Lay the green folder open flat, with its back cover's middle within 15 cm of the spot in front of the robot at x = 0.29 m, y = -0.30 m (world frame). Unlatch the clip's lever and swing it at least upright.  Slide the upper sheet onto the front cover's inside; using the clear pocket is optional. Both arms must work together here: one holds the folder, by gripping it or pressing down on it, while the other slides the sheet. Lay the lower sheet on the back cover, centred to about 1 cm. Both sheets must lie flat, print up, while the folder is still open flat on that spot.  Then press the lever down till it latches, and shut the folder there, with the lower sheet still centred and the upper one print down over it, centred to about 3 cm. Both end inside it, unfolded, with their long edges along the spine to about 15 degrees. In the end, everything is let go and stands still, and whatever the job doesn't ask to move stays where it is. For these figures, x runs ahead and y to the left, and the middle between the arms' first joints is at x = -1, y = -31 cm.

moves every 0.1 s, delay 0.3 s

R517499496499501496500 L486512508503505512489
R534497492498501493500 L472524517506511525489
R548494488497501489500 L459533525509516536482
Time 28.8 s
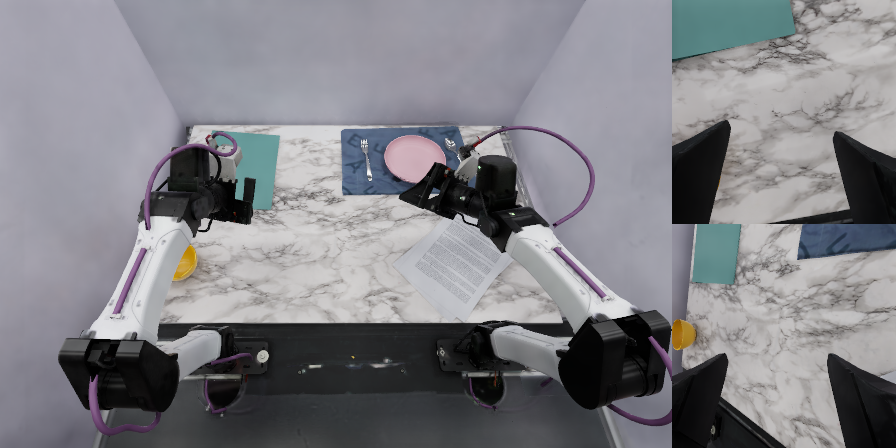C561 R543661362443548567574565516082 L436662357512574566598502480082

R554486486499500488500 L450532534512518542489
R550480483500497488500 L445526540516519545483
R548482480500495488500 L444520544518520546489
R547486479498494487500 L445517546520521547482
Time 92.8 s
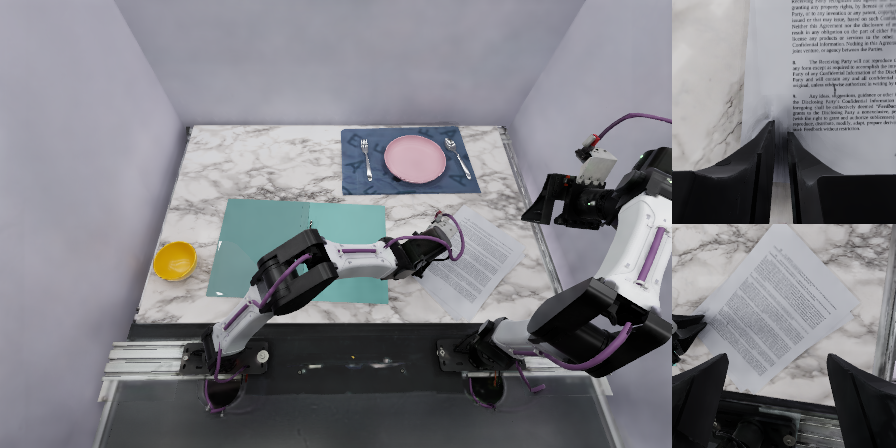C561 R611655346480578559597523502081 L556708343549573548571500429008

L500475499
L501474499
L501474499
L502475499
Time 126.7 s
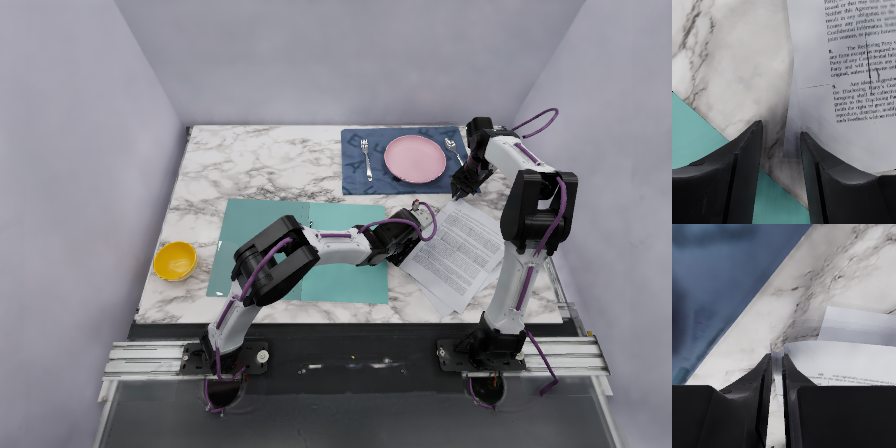C561 R589702391516597519566504425008 L543708351552572545566499425030

R499504498 L497504499
R499504498 L497504499
R499504498 L497504499
R492500498498497500492 L497491499
R485496498498493499492 L497478499
R478491498497490499492 L497465499
R474486497497488498492 L497453499
R469482498498487498492 L497443499
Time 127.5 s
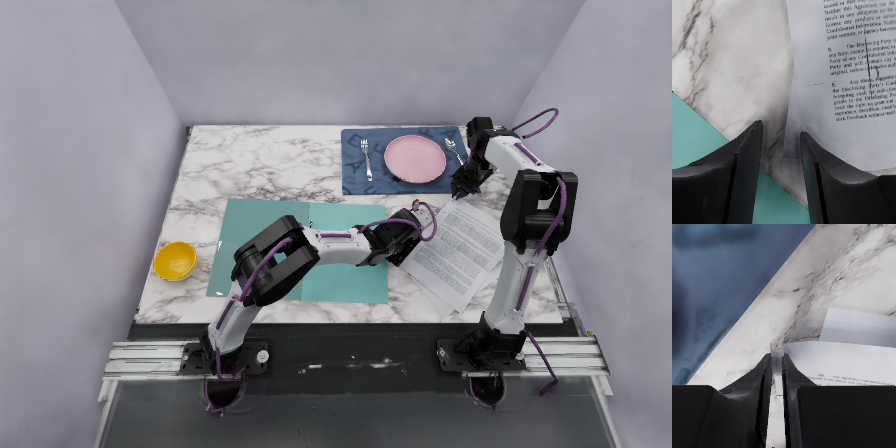C561 R589702392516597519566504425008 L543708351552572545566499425030

R470482497498487498492 L498432499502499497500
R468483495498486498492 L488431496502491495500
R466483495498485498492 L480431495502484493500
R460484495499483498492 L470437493501477493500
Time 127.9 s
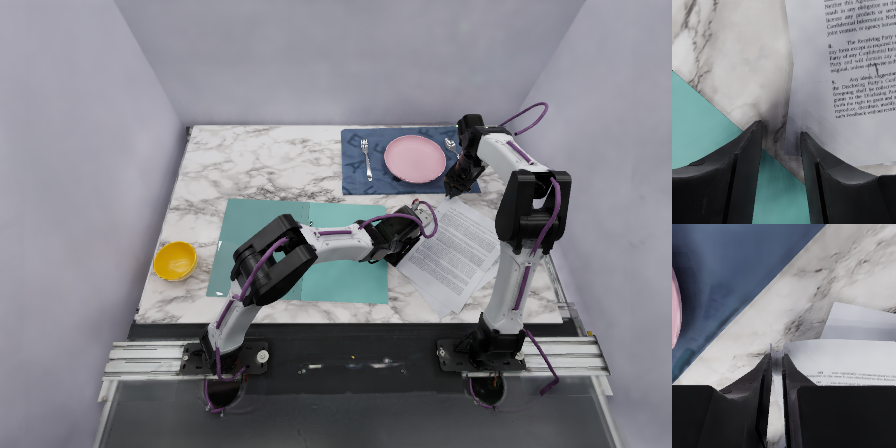C561 R582700392515597519573502432008 L539708349545579541566501425030

R455485494499482499492 L461448489500473494500
R453487494499481499492 L455460486498471496500
R453487494500481499492 L453465486498470497500
R453489494500482499492 L453466487498470496500
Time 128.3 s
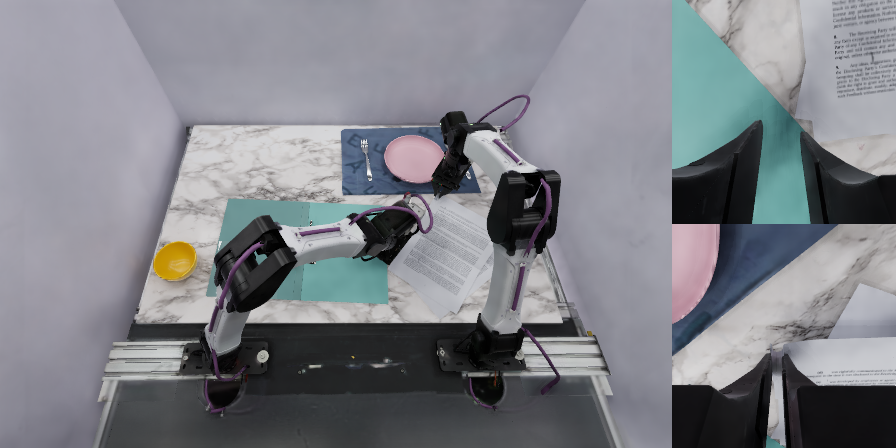C561 R572698391513597520582501443008 L530699347537582543574501433030

R453492493499482500492 L453465488499469496500
R452496492499484500492 L451465488500469496495
R452499492499486500492 L451467488500469497495
R451502490499488500492 L450470487499469497495
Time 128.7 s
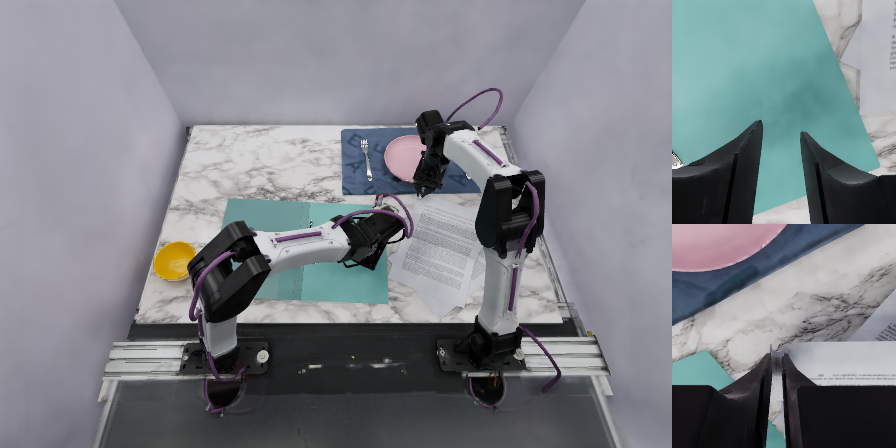C561 R558695389510597523591500458008 L515697340521587544589502454030

R450503491499488500492 L450472486499469498500
R451504492499489500492 L465475491501477497500
R453504492499489500492 L481476496504485496500
R462505493499493500492 L494478501506492495500
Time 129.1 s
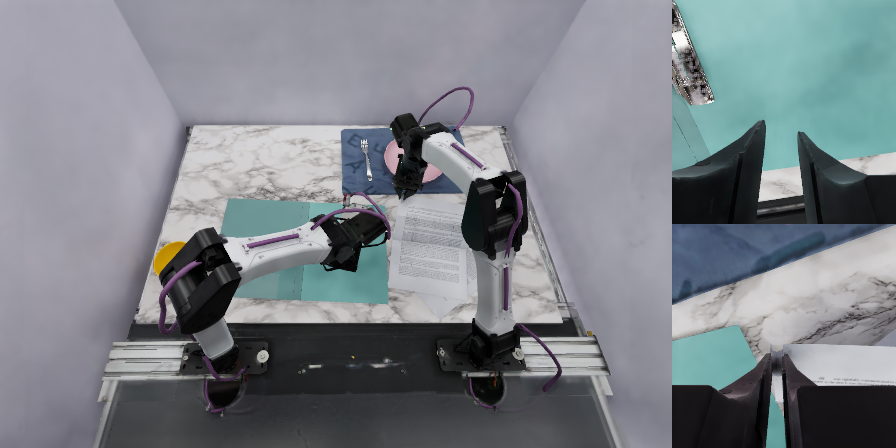C561 R544697387507597524596500472008 L499694335505590543598504479025

R469506493499495500492 L499479503506495495500
R476508494 L501479504507496495500
R479508496 L502478505507497495500
R479509497 L503479505507498495500
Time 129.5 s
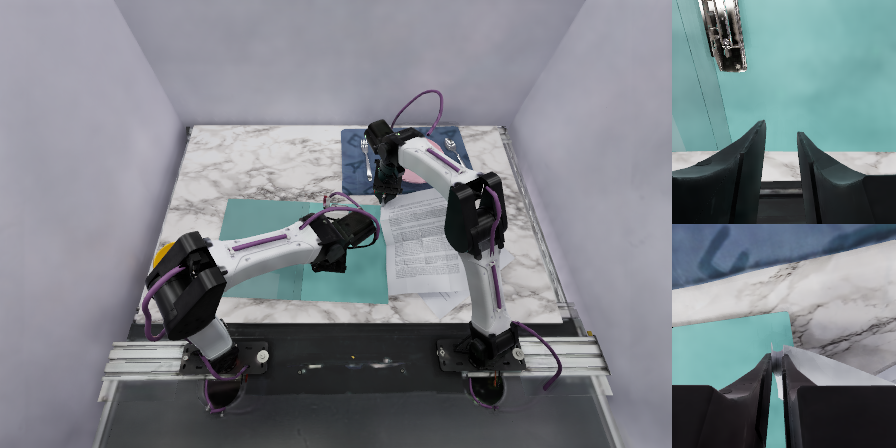C561 R531700386505597524598500482008 L492693332498592540600506493024

R477509499 L503483504505499496500
R476509500 L503490502503500497500
R476509501503500501492 L503496501
R481504502503500501492 L504499500
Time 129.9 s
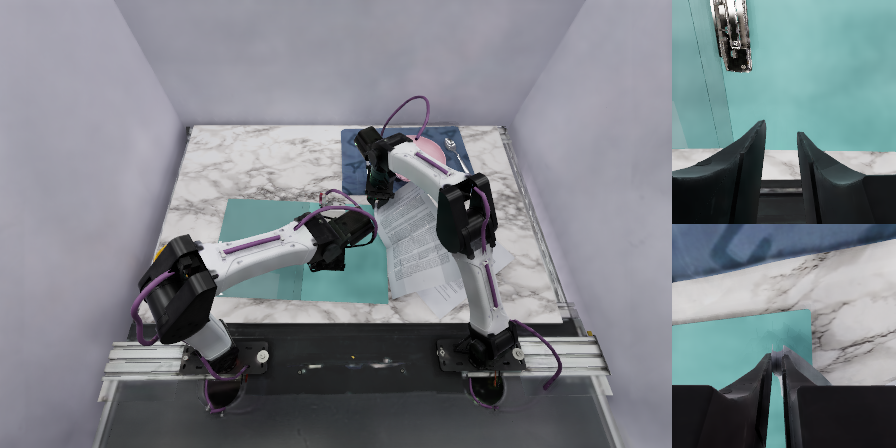C561 R527704384505598521599498484008 L491690333499590543600503496024

R485500503503500501492 L503499501
R489496504503501502526 L503500501
R490496504502501502526 L503500501
R491496503502501502523 L503500501
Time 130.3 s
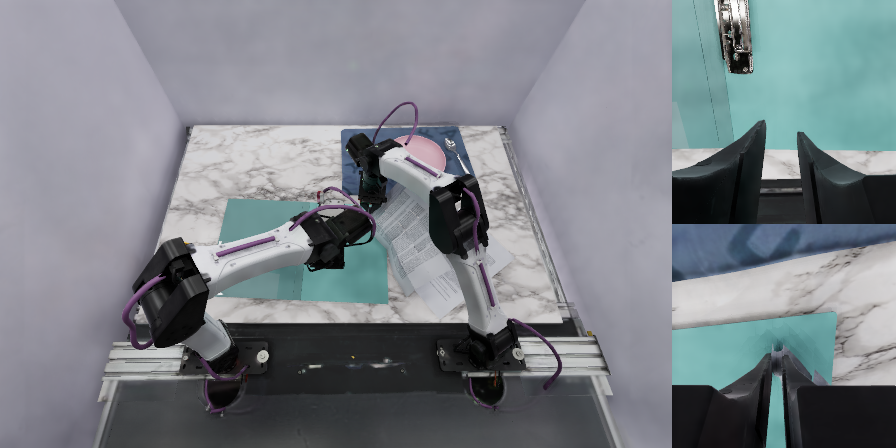C561 R523708383505598521599498486008 L491688334500589545600502497024

R491496502 L503500501
R493496500 L503500501
R494497500 L503499501
R497499499 L502499501
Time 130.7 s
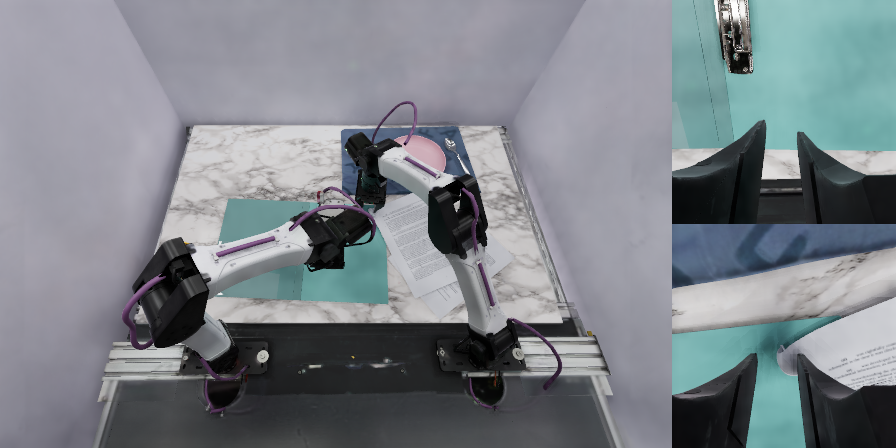C561 R522708384505597522599499485033 L491688334500589545600502497024

R500487500 L502499501
R502474500 L502500501
R503463499 L502500500
R505458496 L502500500
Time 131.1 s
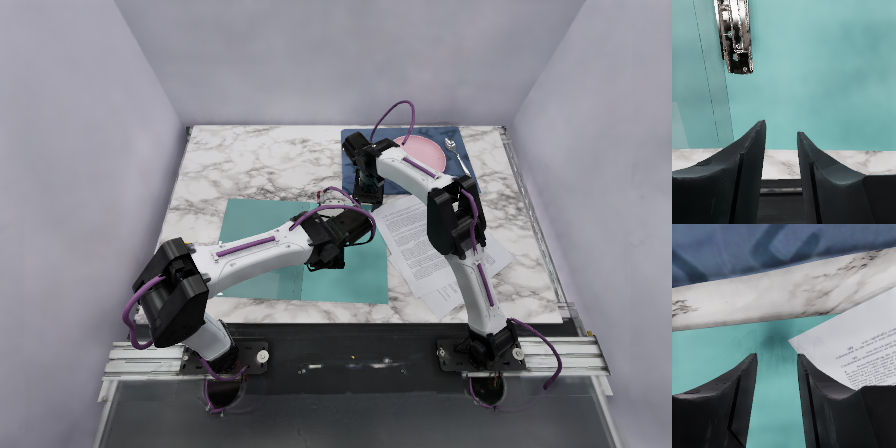C561 R520707384504597524599500485033 L492688334500589545600502497024

R520460484499499499500
R534462474501499499500
R552461463504498500507
R558447465511496504507
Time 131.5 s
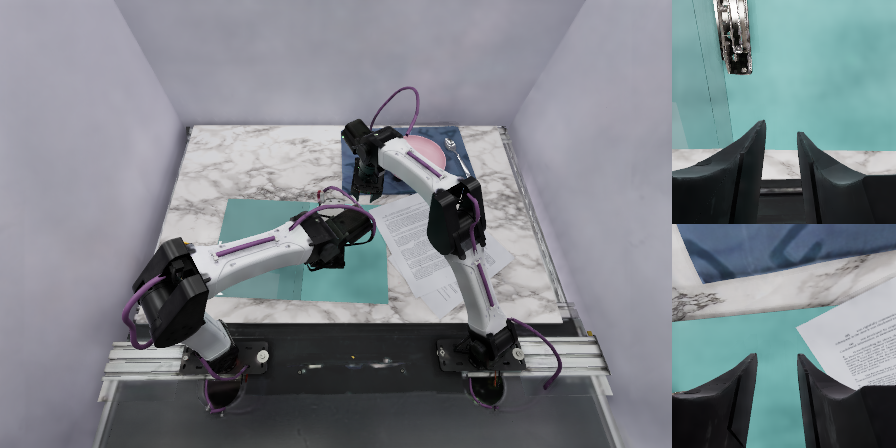C561 R518697387502596527599503485033 L492688334500589545600502497024

R562439473517496508509 L510506499
R561441477520495509500 L519510499
R559451475518493509507 L528514498
R556460471516492508500 L530516498
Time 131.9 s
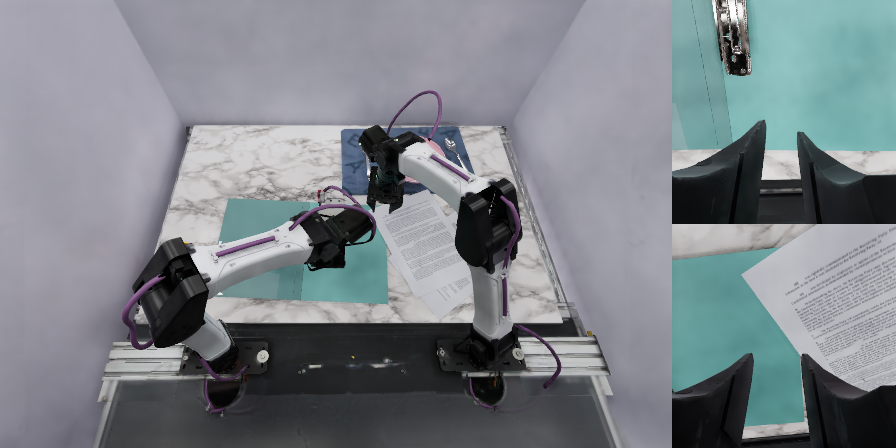C561 R532689372504597525599500485040 L492688334500589546600501497024

R556463469514491507507 L530515499
R556464467514491506500 L529513500501497499500
R555463465514490506507 L529513501502497499500
R554465463514489506500 L528513501502497500500
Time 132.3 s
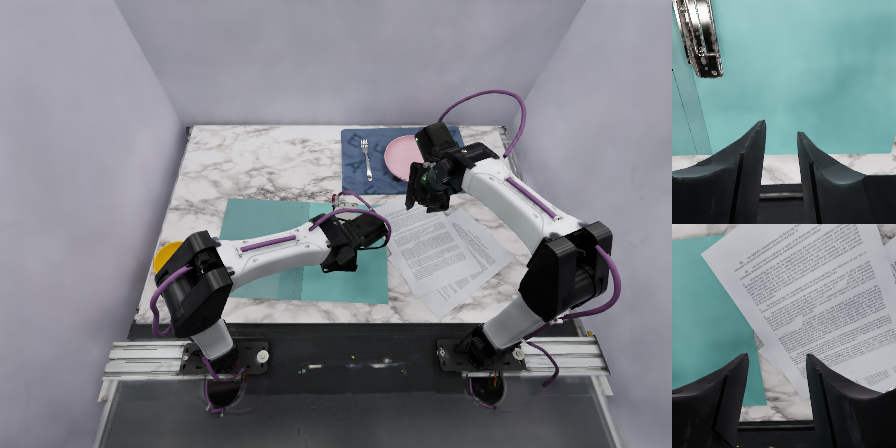C561 R552674363496591541599510487048 L500692333501590544600502494024

R553467461513488505507 L527514501502497500500
R552471457511487505500 L527514501502496500500
R530485467506487503500 L517510501502496501500
R508497478501486503500 L507505502502496501500
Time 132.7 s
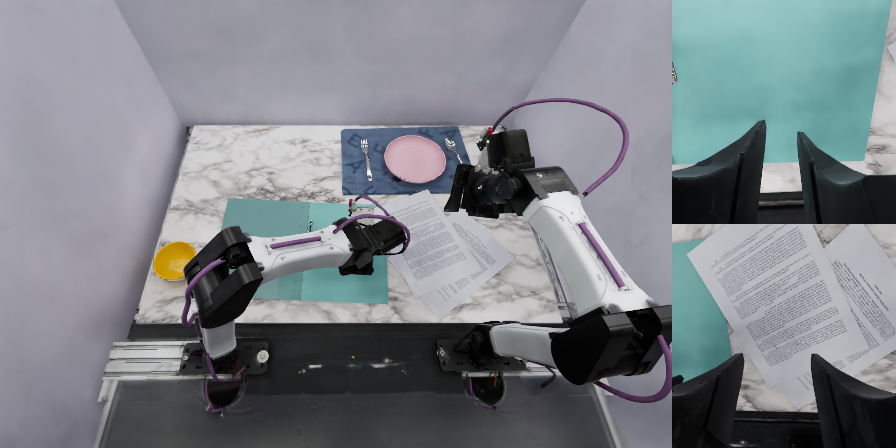C561 R572660354491583555598518489056 L510696333502590544600501493024

R489505489499486502500 L499501502502497501500
R488506494499488503500 L496499503502497501500
R491504496500492502500 L496499503502497501500
R492504496500493502500 L495499502502497501500
